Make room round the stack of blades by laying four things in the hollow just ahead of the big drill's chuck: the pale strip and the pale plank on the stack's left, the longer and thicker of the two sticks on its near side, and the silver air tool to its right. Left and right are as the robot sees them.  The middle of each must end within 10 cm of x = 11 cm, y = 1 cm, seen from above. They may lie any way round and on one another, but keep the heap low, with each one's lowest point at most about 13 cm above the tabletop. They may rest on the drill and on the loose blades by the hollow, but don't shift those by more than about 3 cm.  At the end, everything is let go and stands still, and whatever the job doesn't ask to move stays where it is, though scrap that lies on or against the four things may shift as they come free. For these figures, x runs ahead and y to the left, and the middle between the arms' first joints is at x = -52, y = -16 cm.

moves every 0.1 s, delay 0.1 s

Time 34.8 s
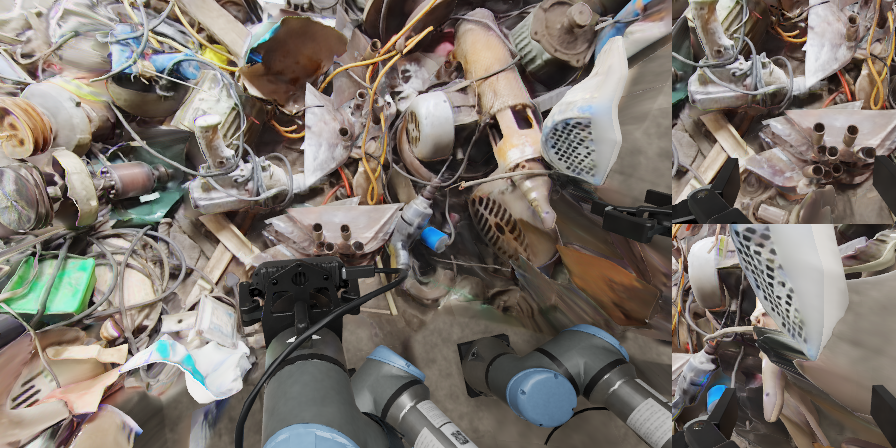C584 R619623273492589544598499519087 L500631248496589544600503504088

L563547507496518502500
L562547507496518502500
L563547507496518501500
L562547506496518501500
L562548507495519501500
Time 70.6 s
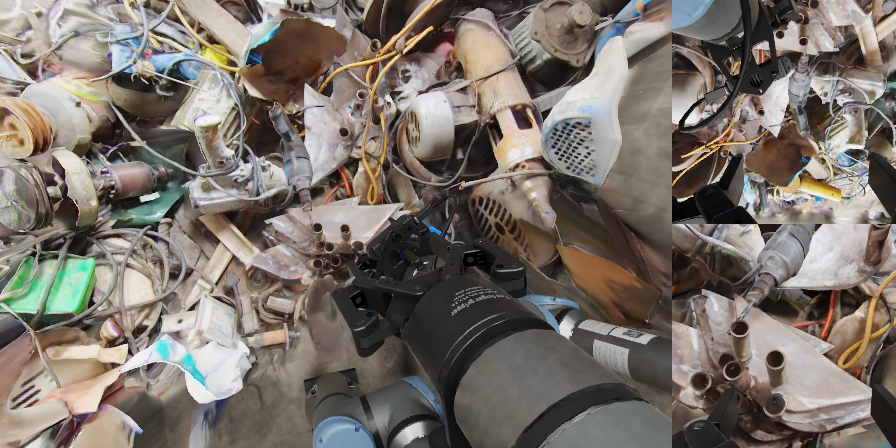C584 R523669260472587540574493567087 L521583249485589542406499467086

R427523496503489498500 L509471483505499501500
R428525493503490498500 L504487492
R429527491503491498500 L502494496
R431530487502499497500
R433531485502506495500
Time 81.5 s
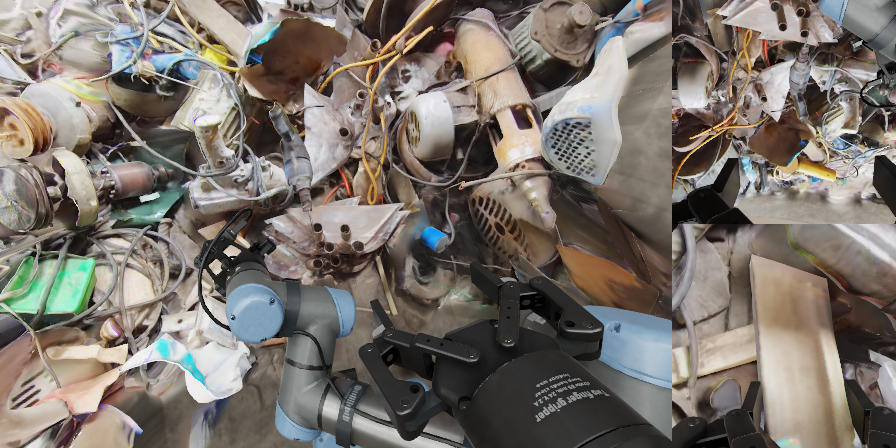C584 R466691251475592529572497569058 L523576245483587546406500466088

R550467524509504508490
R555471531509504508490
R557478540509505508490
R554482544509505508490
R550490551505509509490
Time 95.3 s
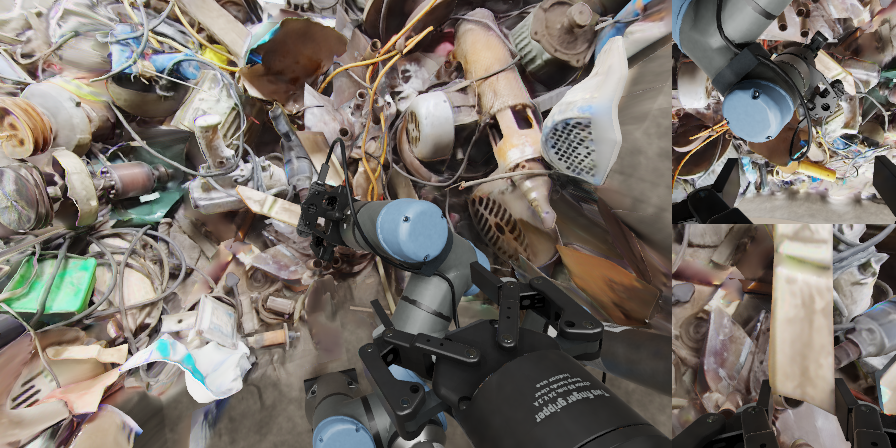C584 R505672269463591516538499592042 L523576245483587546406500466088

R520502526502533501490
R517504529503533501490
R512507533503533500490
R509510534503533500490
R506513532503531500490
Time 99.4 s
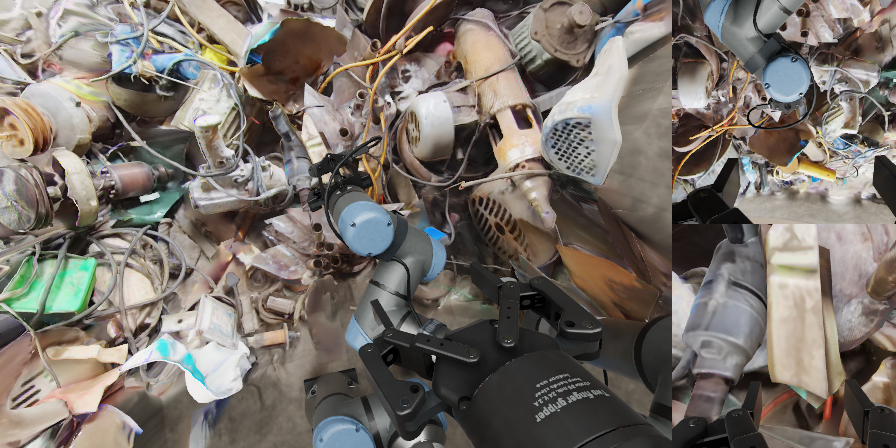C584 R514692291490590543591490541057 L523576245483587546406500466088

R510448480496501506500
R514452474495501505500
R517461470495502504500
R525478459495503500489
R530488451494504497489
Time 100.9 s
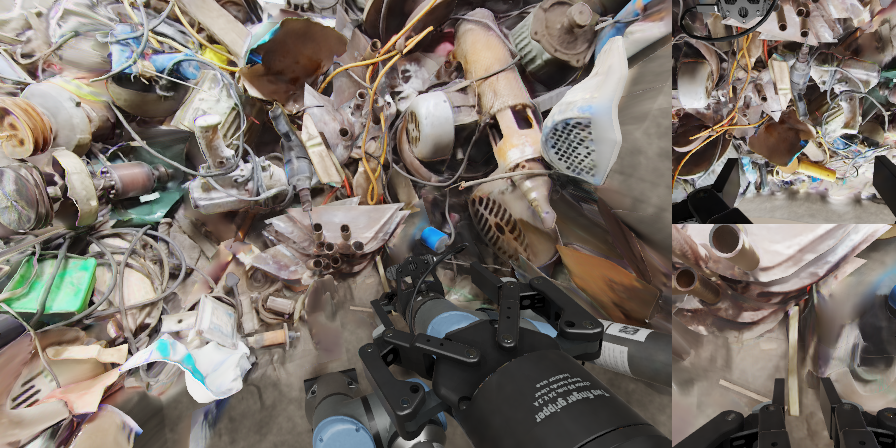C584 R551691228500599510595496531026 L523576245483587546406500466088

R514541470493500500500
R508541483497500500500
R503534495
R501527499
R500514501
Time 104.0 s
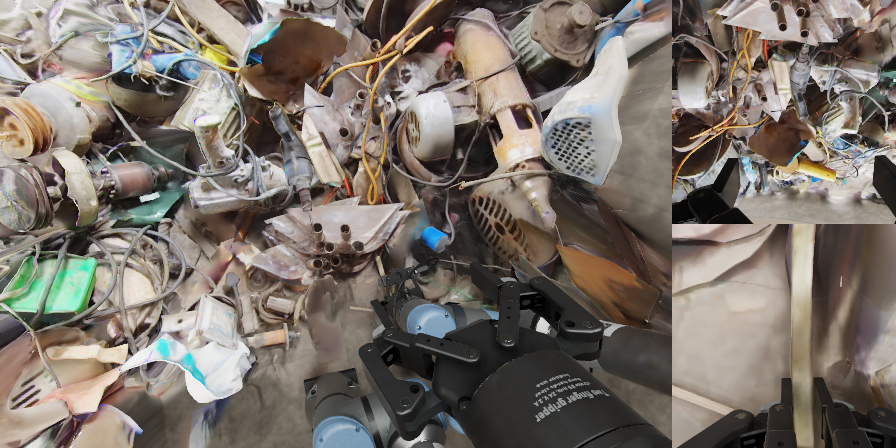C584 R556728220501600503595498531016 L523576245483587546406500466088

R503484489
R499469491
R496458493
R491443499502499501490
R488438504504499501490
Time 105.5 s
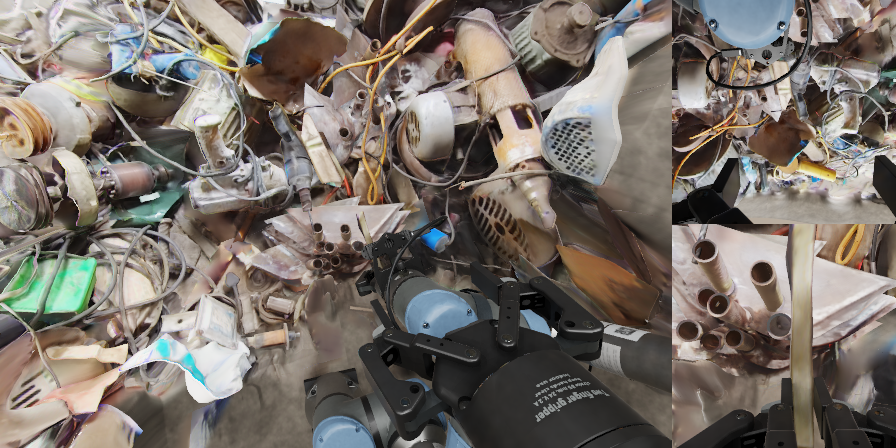C584 R533678251496598520592496538016 L523576245483587546406500466088

R467499567502496499490
R467500567502496499490
R471505561501496499490
R474510556
R480520546
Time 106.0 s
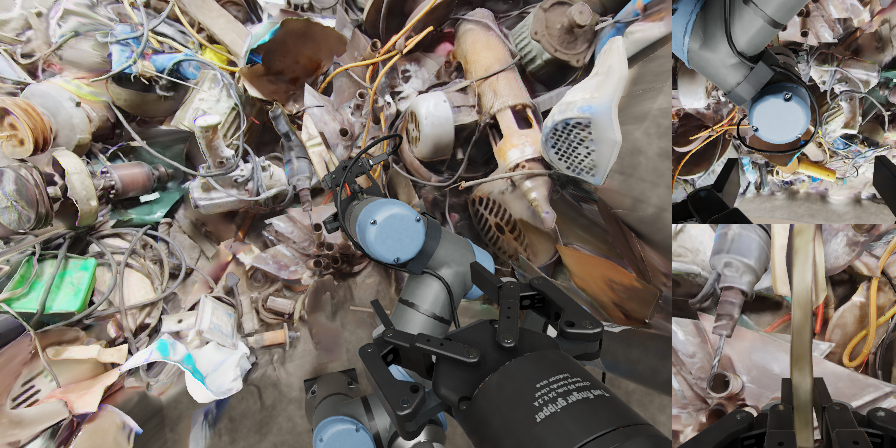C584 R519679279496597522590494543016 L523576245483587546406500466088

R483526543
R489525531
R492519523
R496510510
R498505505
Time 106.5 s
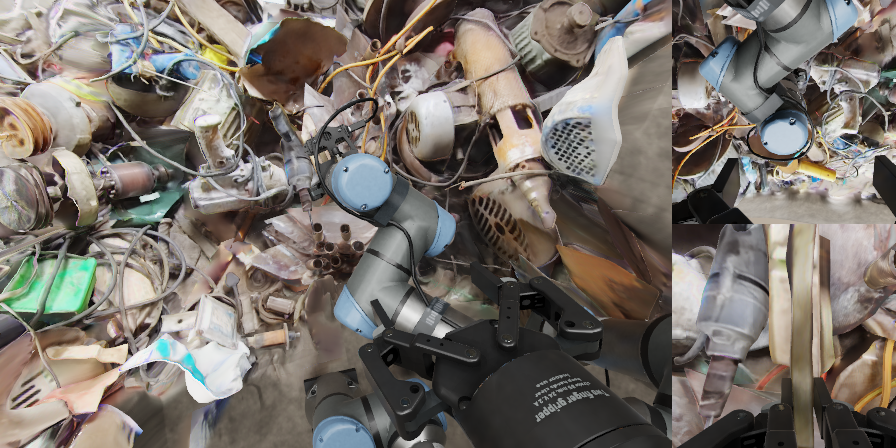C584 R514688292496597522590494543016 L523576245483587546406500466088

hold
hold
R499508501501500500490
R499515501
R500518500
R500516500
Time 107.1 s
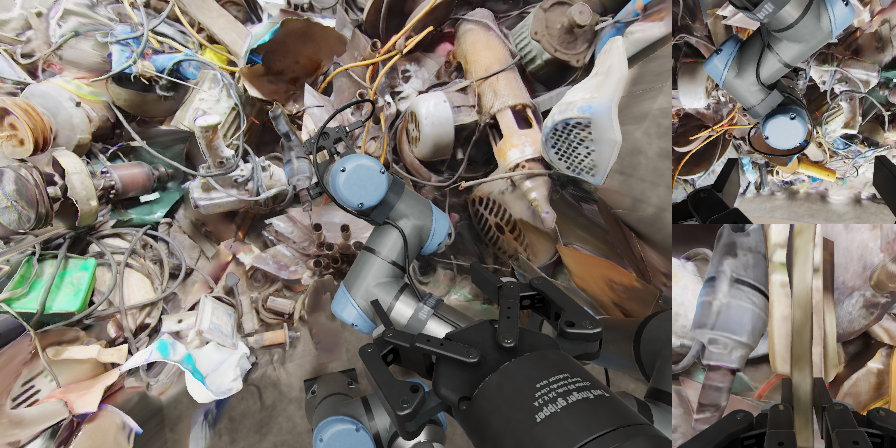C584 R513692293496597523590493543016 L523576245483587546406500466088

R500513500
R500513500
R501508499500500499518
R501505499500500499518
R501502500500500499518
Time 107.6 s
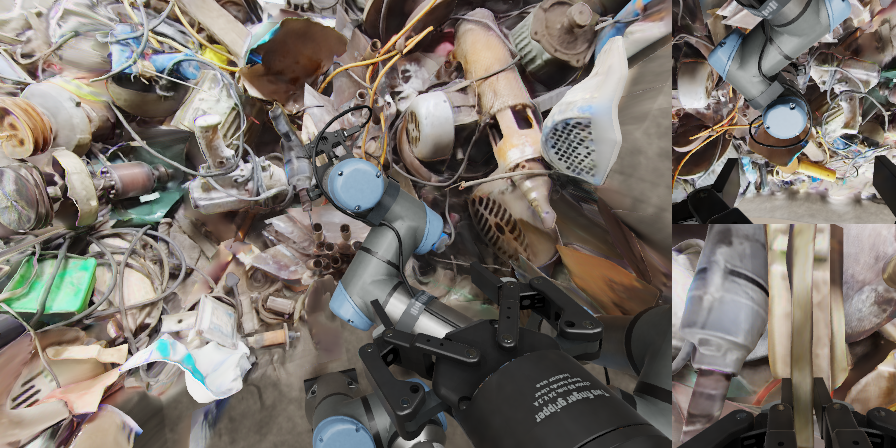C584 R514697293497597523590493543023 L523576245483587546406500466088

R500501500500500500510
hold
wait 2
R500492498
R501484496
R503471492
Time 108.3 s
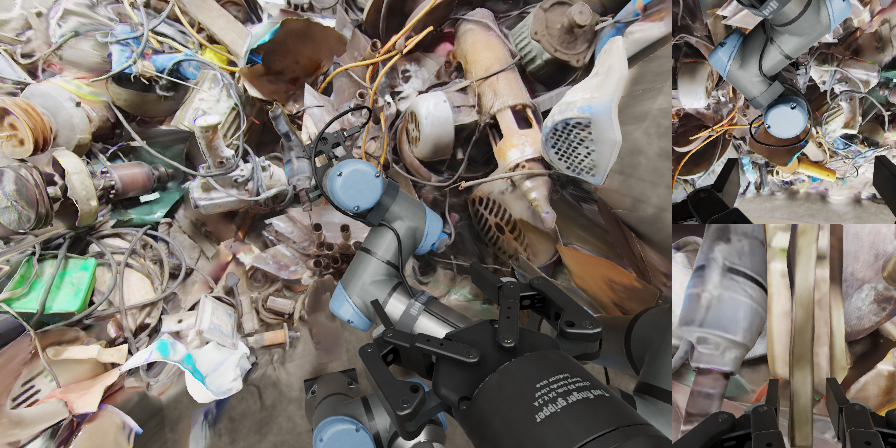C584 R514695292497597523590493543033 L523576245483587546406500466088

R506464490
R518459485503498503517
R528459481506497506517
R540459477508496508535
R543458476508497508523
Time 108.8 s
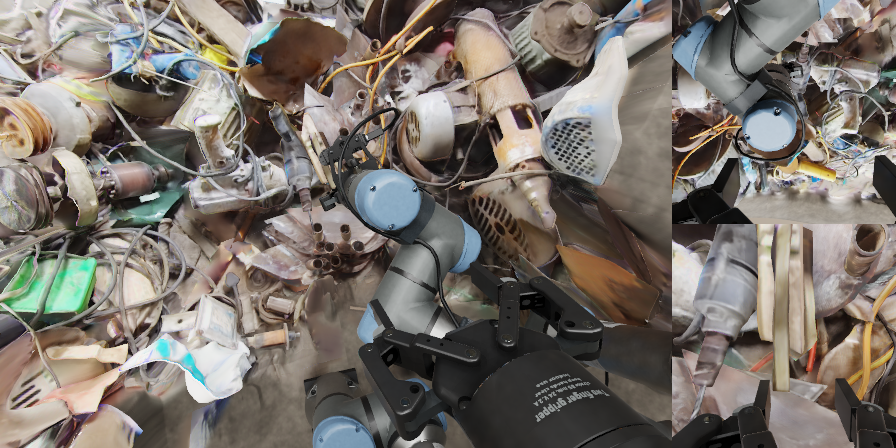C584 R523678285491596528589495545050 L523576245483587546406500466088

R542461477507497507531
R537465479506497507520
R526476485504497505518
R518483490503498504508
R508492496502499502505
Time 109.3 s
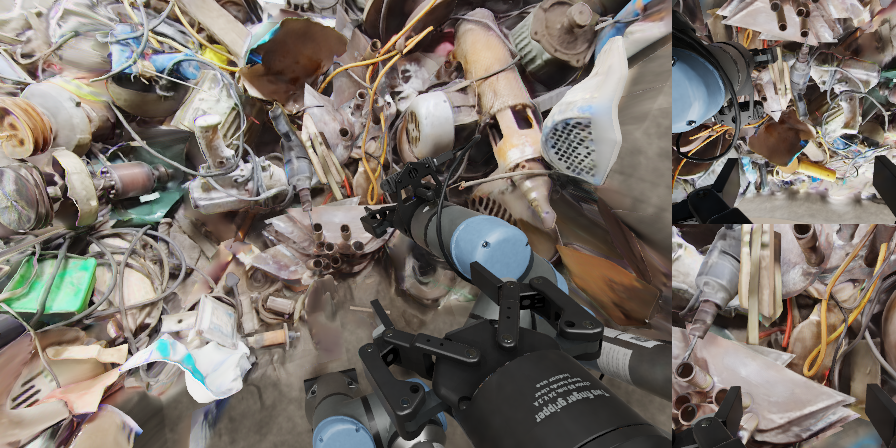C584 R538665277481592535587499549087 L523576245483587546406500466088

R504496498
hold
hold
hold
hold
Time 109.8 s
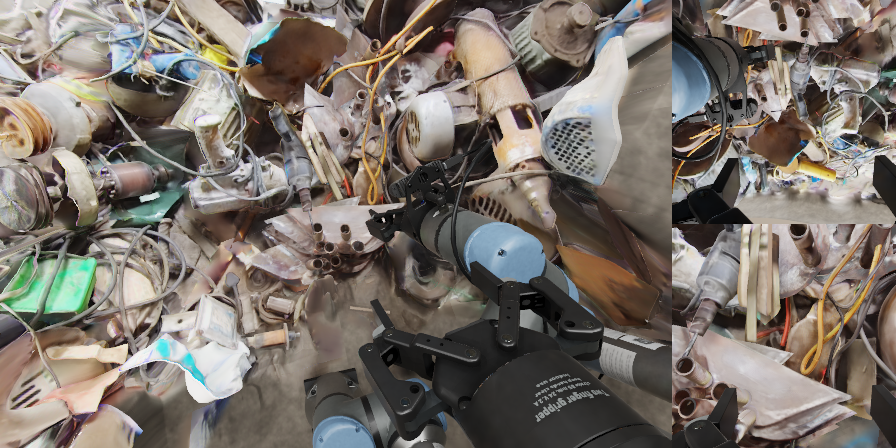C584 R539664277480591536587500549087 L523576245483587546406500466088

hold
hold
hold
hold
hold
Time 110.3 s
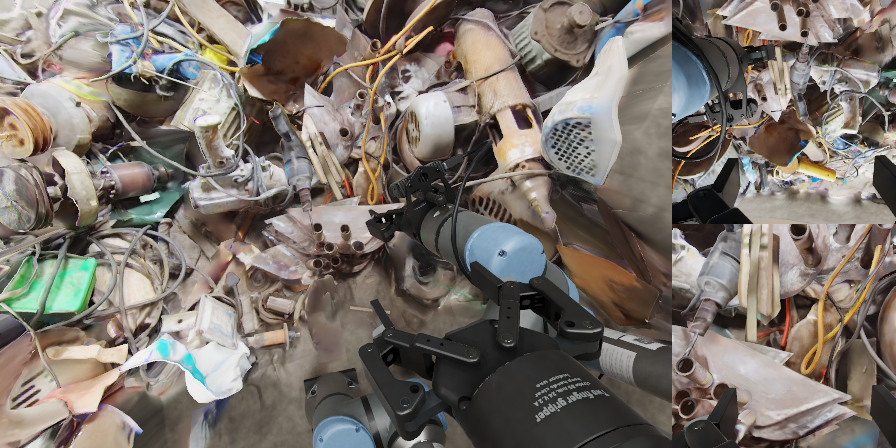C584 R539664277480591536587500549087 L523576245483587546406500466088

hold
hold
hold
hold
hold
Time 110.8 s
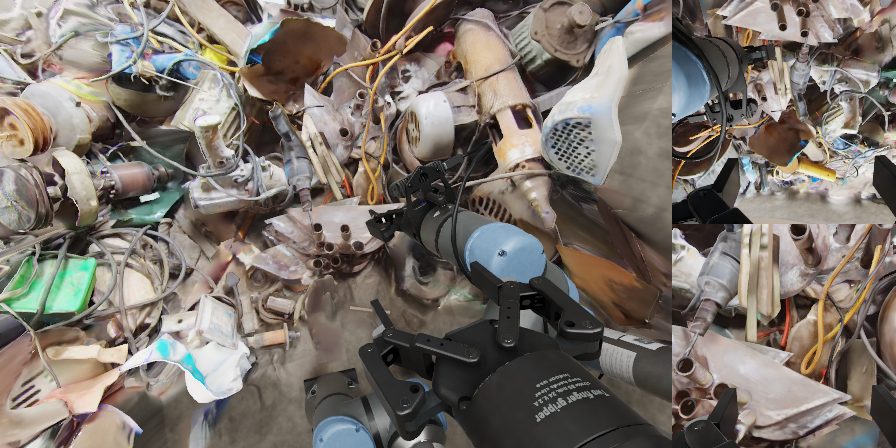C584 R539664277480591536587500549087 L523576245483587546406500466088

done
